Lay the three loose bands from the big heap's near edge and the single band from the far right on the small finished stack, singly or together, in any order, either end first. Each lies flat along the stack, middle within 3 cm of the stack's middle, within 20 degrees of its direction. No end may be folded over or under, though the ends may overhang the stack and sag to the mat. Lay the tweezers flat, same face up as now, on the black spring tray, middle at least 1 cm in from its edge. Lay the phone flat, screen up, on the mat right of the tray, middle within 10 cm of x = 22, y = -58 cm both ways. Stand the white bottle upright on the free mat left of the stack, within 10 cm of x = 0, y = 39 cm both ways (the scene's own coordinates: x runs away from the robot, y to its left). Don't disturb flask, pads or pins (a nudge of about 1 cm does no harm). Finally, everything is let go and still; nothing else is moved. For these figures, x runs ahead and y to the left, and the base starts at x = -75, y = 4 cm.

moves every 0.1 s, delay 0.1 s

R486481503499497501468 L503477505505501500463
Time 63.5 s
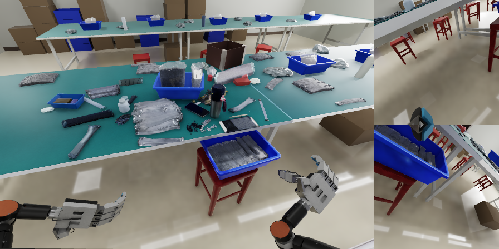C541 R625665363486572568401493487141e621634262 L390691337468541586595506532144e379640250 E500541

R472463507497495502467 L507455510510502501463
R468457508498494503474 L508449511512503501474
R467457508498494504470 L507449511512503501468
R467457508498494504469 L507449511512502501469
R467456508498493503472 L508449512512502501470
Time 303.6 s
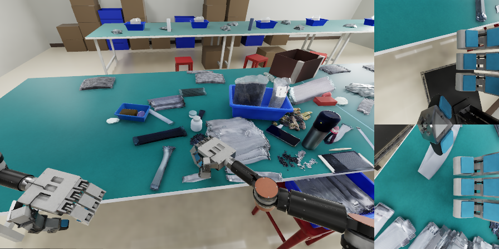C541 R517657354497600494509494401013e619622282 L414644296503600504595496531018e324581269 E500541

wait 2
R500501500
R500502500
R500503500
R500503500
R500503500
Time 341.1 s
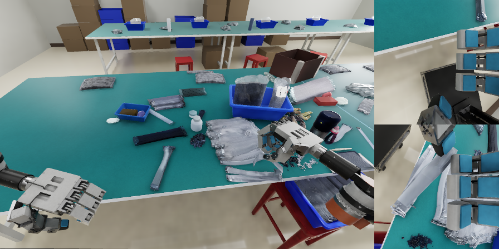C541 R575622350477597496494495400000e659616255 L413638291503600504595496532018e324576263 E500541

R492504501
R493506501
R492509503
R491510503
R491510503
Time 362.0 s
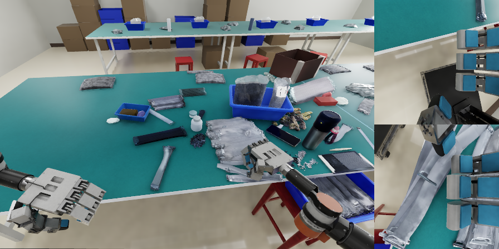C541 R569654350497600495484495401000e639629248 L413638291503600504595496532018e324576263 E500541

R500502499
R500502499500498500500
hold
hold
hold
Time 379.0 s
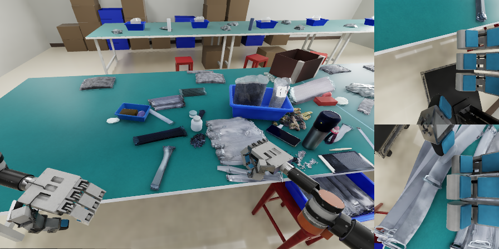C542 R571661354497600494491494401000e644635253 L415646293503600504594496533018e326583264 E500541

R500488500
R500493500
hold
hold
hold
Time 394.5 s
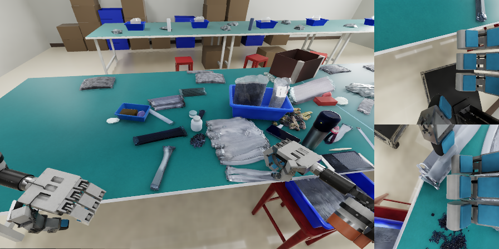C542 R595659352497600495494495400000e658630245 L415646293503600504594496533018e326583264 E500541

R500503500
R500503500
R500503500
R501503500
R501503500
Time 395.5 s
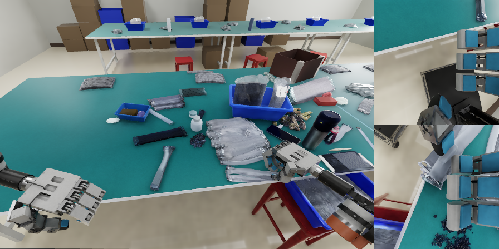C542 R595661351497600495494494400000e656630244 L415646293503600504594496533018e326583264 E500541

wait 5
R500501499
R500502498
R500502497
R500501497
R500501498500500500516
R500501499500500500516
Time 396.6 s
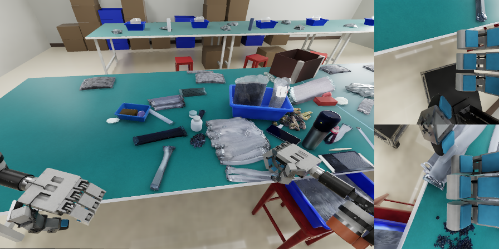C542 R595662350497600495494494400002e656631243 L415646293503600504594496533018e326583264 E500541

R500500500500500500509
hold
hold
hold
R500495500
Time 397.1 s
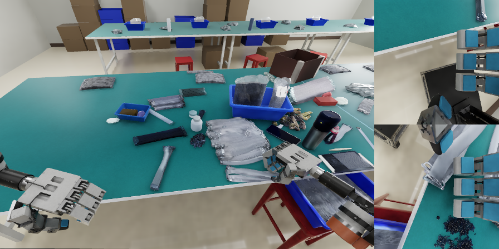C542 R595662350497600495494495400014e657630243 L415646293503600504594496533018e326583264 E500541

R500489500
R502476497500500500514
R504465494500500500514
R513459491500499499521
R520455487500499499516
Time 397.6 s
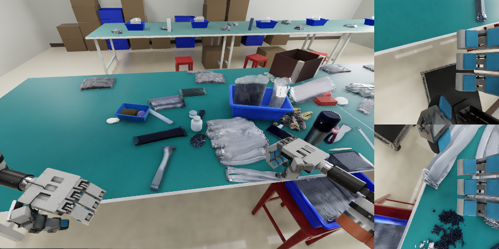C542 R597650348496600494494494400029e663625244 L415646293503600504594496533018e326583264 E500541

R514474492501500499508
R505495499
hold
hold
hold
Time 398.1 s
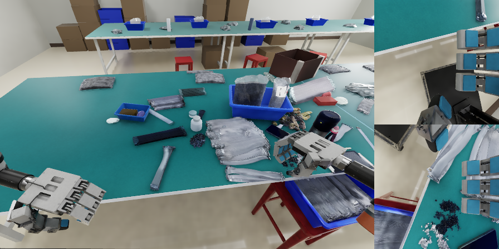C541 R601639345497600495492495400040e669616242 L414644296503600504595496531018e324581269 E500541

R499501501500501499500e498502502
R497504506500503498500e492508505
R494505511501507496500e484515508
R492504515503510495500e476521511
R491500518504513495500e470524513
R491494520505516496500e464524515
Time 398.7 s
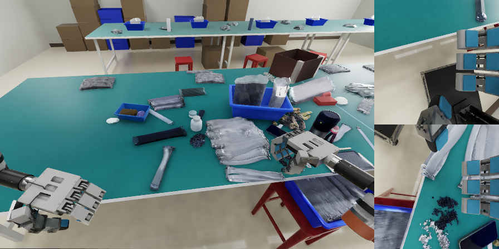C541 R600640351503600498479498402040e661622246 L414644296503600504595496531018e324581269 E500541

R491486519507518497500e460523515
R494479515508520499500e458521514
R496474510508520501500e458518512
R497473506508518503500e460514510
R498475502507516505500e466510508
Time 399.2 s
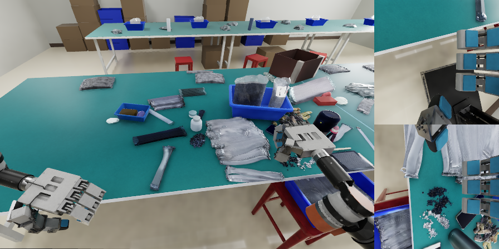C541 R598631359507599509446511416041e641633253 L414644296503600504595496531018e324581269 E500541

R500480499505513504500e474506506
R500487498503507502500e484504504
R499495499502503501500e494502501
hold
hold
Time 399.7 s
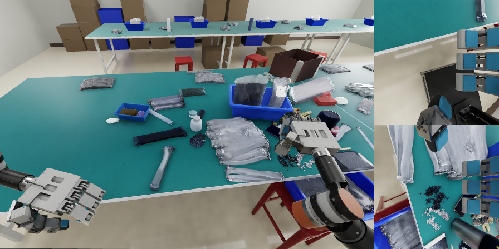C541 R597623359505599515433514427041e631635255 L414644296503600504595496531018e324581269 E500541

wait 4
B502496497
B504492493
B507488490
B509484489
B510482486
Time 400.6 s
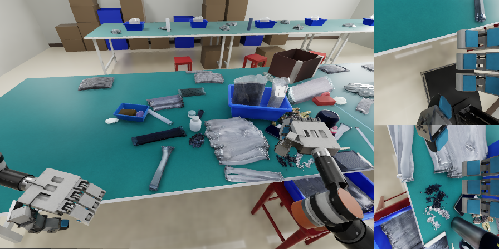C541 R598623359505599515433514427041e632635255 L415644296503600504595496531018e325581270 E500541

B511481485
B511481485
B511481485
B511481485
B511481485
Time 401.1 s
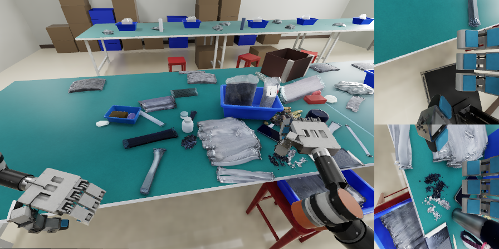C540 R599623359505599515433514427041e633635255 L416643296503600504595496531018e326581269 E500541

B511481485
B511481485
B511481485
B511481485
B511481485
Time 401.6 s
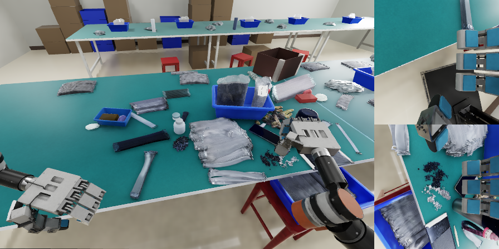C541 R598624358505599515433514428041e631636254 L414644296503600504595496530018e324582270 E500541

B511481485
B511481485
B511481485
B511481485
B511481485
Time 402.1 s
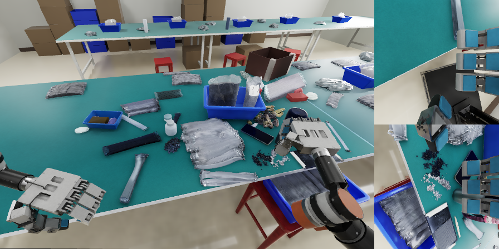C541 R599617359505599515433514427041e633629256 L416638297503600504595496531018e326575270 E500541

B511481485
B511481484
B511481484
B511481485
B511481485
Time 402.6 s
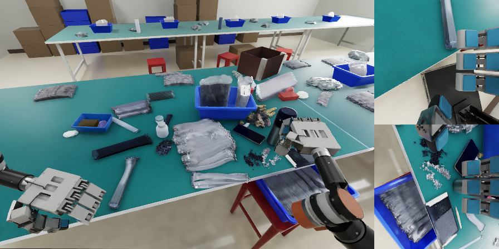C541 R597624358505599515433514427041e630636254 L413644295503600504595496531018e324581268 E500541

B511481485
B512481485
B512481485
B512481485
B511481485
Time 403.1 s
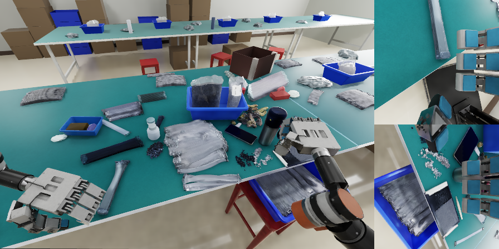C540 R598620362505599515433514427041e632632258 L415640299503600504595496531018e325578272 E500541

B511481485
B511481485
B511481485
B511481485
B511482485
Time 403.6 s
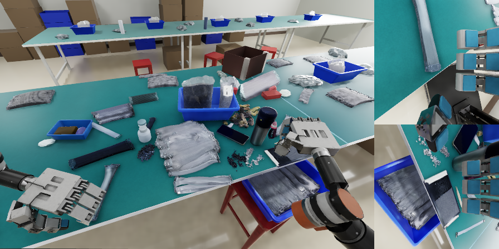C541 R597622359505599515433514427041e631634256 L414642297503600504595496531018e324580270 E500541

B511482485
B511482485
B511481485
B512481485
B512481485
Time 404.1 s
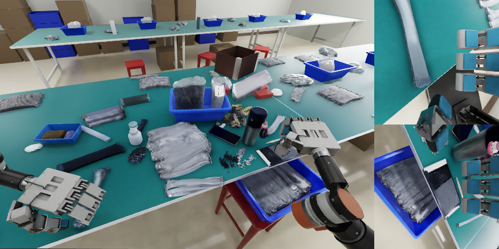C542 R598624357505599515432514428041e630636253 L414644297503600504596496529018e323582272 E500541

B512481485
B511481485
B511481485
B511482485
B511482484
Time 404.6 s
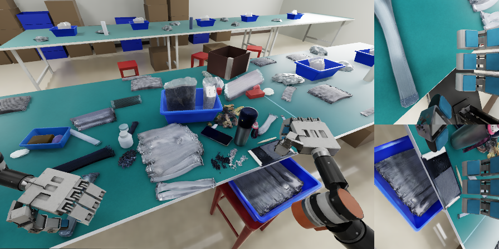C541 R598622360505599515432514428041e631634256 L415642299503600504595496530018e324580274 E500541

B511482484
B511482485
B511481485
B512481485
B512481485
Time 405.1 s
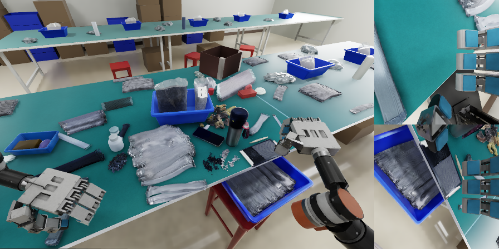C541 R596622363505599515432514428041e629634259 L412642302503600504595496530018e322580276 E500541

B512481485
B512482485
B511482485
B511482485
B511482485
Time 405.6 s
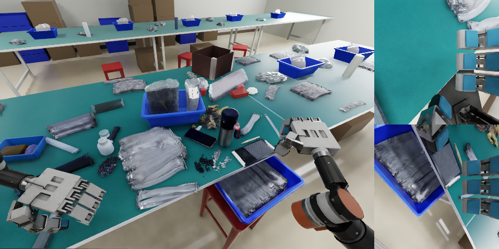C541 R599622357505599515432514428041e631634253 L415642297503600504595496530018e325579271 E500541

B511481485
B511481485
B511481485
B512481485
B512482485
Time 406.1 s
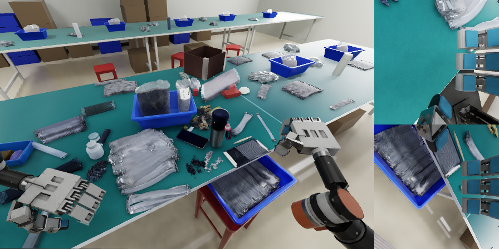C542 R598626359505599515433514427041e631638255 L414646297503600504595496531018e324584270 E500541

B512482485
B512482485
B511482485
B511482485
B511482484
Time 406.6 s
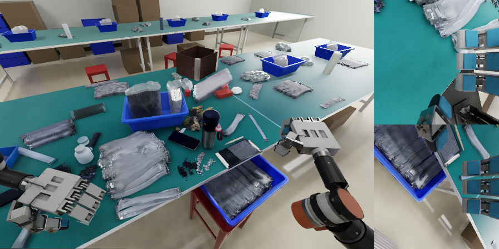C541 R593624361505599515433514427041e627636258 L410644298503600504595496531018e320582272 E500541

B511482485
B511482485
B512481485
B512481485
B512481485
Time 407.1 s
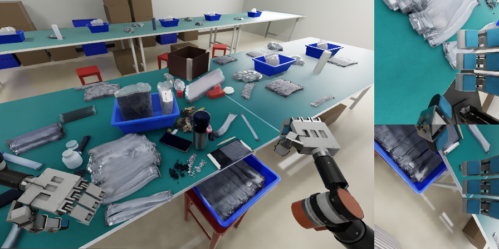C541 R598622360505599515433514427041e632634257 L415642298503600504595496531018e325579272 E500541

B512482485
B511482485
B511482484
B511482485
B511482484
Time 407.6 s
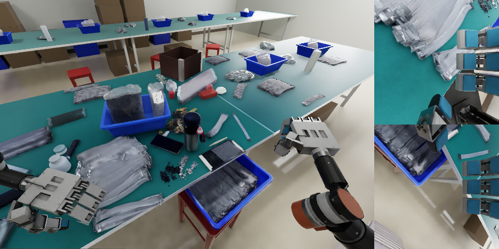C541 R599625357505599515433514427041e632637253 L416645295503600504595496531018e326583269 E500541

B512482485
B509486488
B507491492
B505495495
hold
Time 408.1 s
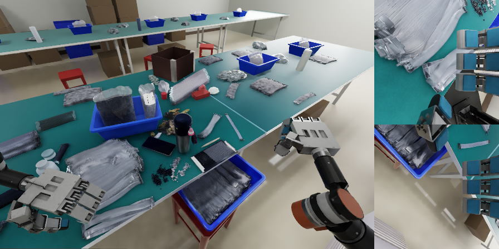C541 R594621362505599515434514427041e629633259 L411642298503600504595496532018e322579271 E500541

hold
hold
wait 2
L502502505501500501500e502503503
L506507520503500502500e509510512
L513511538505501503500e520518524
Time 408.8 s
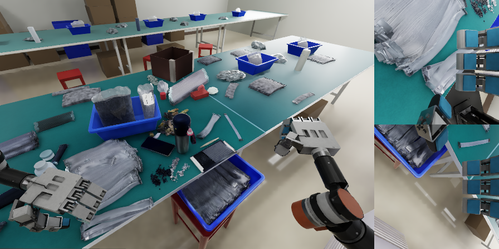C541 R594621362505599515434514426041e629633259 L412642300502600505595497532018e324581273 E500541

L522512552505500503500e531524533
L531511560504499503500e541527537
L539509560502497503500e549527538
L545506554500496503500e555524535
L548503544497496502500e558519531
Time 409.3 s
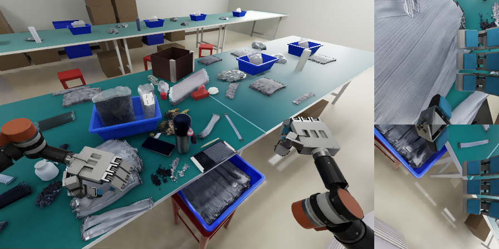C541 R596624360505599515433514427041e630636257 L428651329494599510594502534018e344595290 E500541

L548501532495496501500e557514525
L544500519493497501500e550509518
L535500509493498501500e540505512
L522499504496499500500e523503506
L509499501e508501502
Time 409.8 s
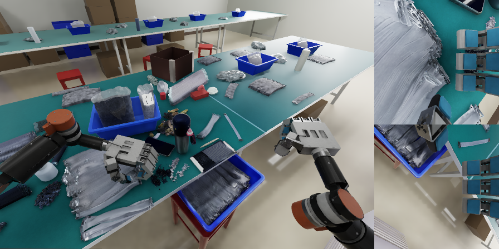C541 R596624360505599515433514427041e630636257 L449652341491600500592509539018e369601301 E500541

hold
hold
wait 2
L499507502e504501501
L498520505e513501503
L499521503e515501503
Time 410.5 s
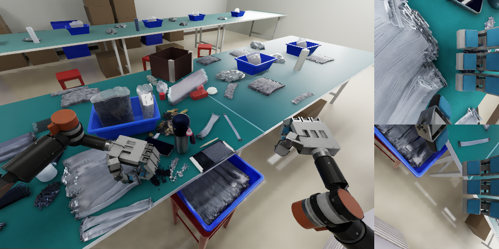C541 R594621362505599515434514427041e629633259 L447652343491600500591509540018e370599302 E500541

L501509500e506501501
L501502499
hold
hold
hold
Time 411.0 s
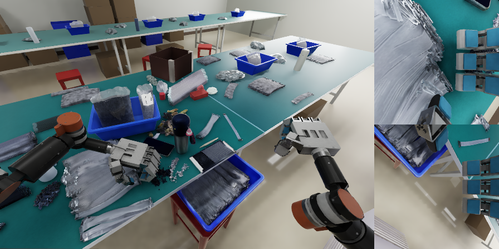C541 R596624360505599515433514427041e630636257 L450658342491600499592509539018e375601302 E500541

hold
L500502500500500500510
L500502500500500500510
L500502500500500500505
L500503500
L500503500
L500503500
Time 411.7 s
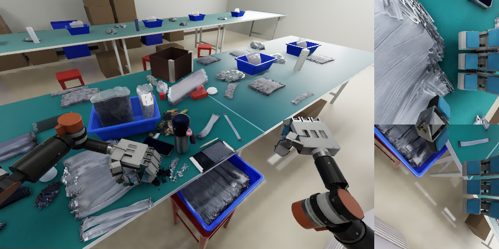C541 R596624360505599515433514427041e630636257 L450659342491600499592509539026e376601302 E500541

L500503500
L500503500
L500502500
L500502500
L500503500
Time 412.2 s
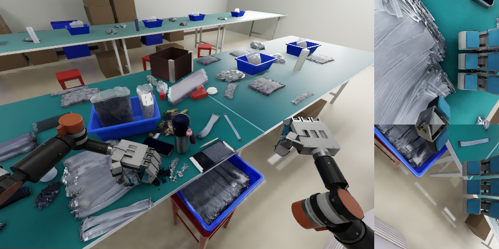C541 R596624360505599515433514427041e630636257 L450660342491600499592509539026e377601302 E500541

L500503500
L500502500
L500502500
L500503500
L500502500
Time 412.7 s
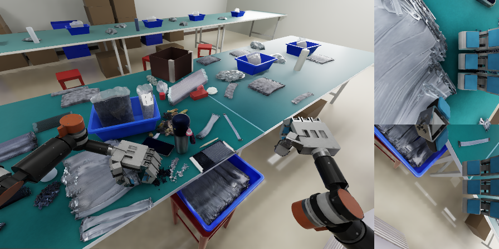C541 R596624360505599515433514427041e630636257 L449661342491600499592509539026e377601302 E500541

L500502500
L500502500
L500502500
L500502500
L500502500
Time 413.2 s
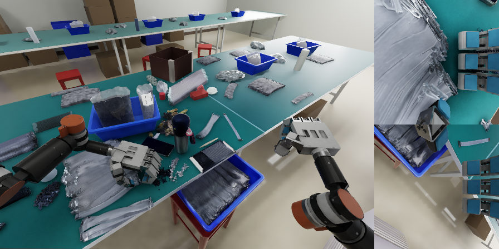C541 R596624360505599515433514427041e630636257 L449662342491600499592509539026e378601302 E500541

L500500500
hold
hold
hold
L500502500500500500496
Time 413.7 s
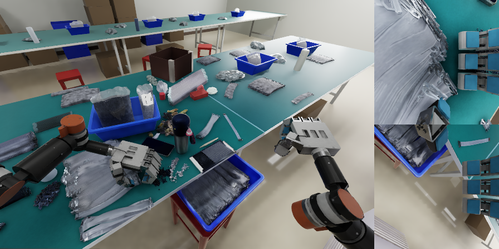C541 R596624360505599515433514427041e630636257 L450662342491600499592509539026e378601302 E500541

L500503500
L500503500
L500502500
L500501500500500500478
L500501500500500500478
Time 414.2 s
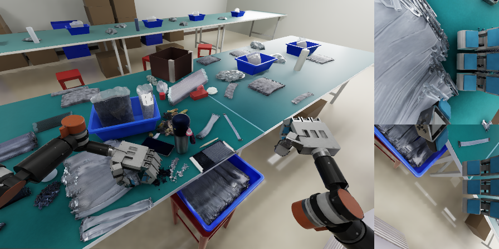C541 R596624360505599515433514427041e630636257 L450662342491600499592509539010e379601303 E500541

hold
hold
hold
L501497499500501500500
L502494497500502500500
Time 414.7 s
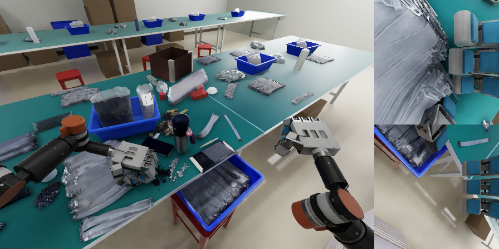C541 R596624360505599515433514427041e630636257 L450662342491600499592509539000e379601303 E500541

L503491495500503500500
L503490494500504500500
L502483496501503500500
L502477498500502500500
L500487499
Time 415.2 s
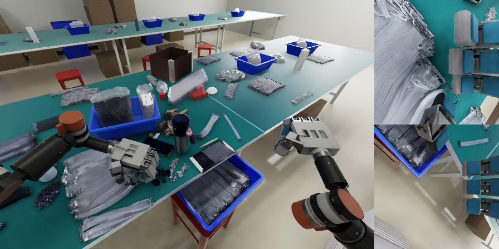C541 R596624360505599515433514427041e630636257 L451655340491600499594509534000e377600303 E500541

L500497501
hold
hold
hold
hold
L492488496502500497500
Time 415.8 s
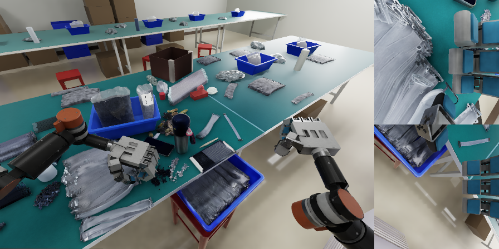C541 R596624360505599515433514427041e630636257 L451653340491600499594509533000e374599303 E500541

L484477493503500495500
L478475492503500494500
L477472491503500493500
L474469490503500493500
L471467489503500493500
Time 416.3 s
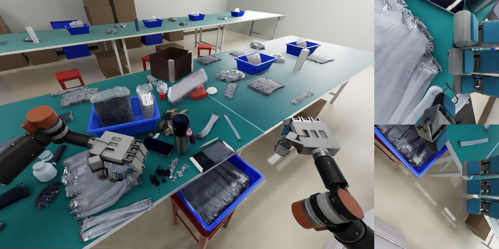C541 R596624360505599515433514427041e630636257 L442639336502600504594496533000e359600297 E500541

L470468488503500493500
L469469488503500493500
L466472487503499493500
L464474486503499493500
L464476486503500494500
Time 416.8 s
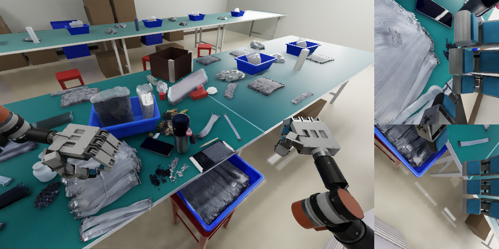C541 R596624360505599515433514427041e630636257 L425622329517598510593481532000e340595287 E500541

L465477486503500494500
L467479487502499494500
L469481488502499495500
L472482489502500496500
L473483489501500496500
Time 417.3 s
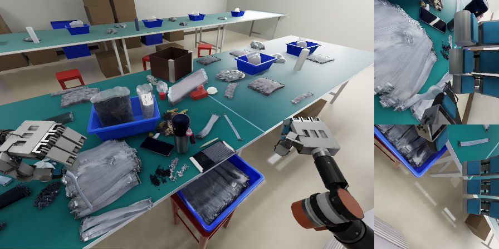C541 R596624360505599515433514427041e630636257 L408610321527595515590469531000e327589276 E500541

L475482490501500496500
L477480491502500496500
L486476489502502495500
L493473485502504495500
L499484487501504497500
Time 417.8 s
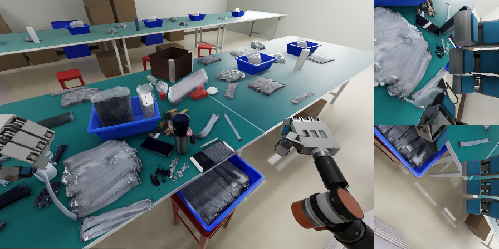C541 R596624360505599515433514427041e630636257 L398598315536592517588460528000e322583270 E500541

L502497492500503500500
L502500493500503500500
L502500493500503500500
L502500494500503500500
L502500495
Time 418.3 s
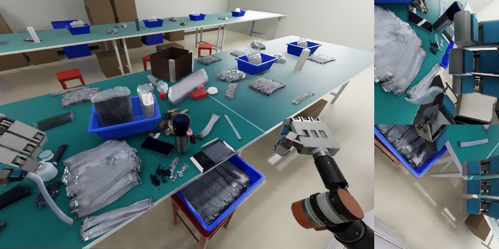C541 R596624360505599515433514427041e630636257 L398595310538591515589459522000e321581270 E500541

L502500496500502500500
L501501496
L501500496500502500500
L501500496
L501500497
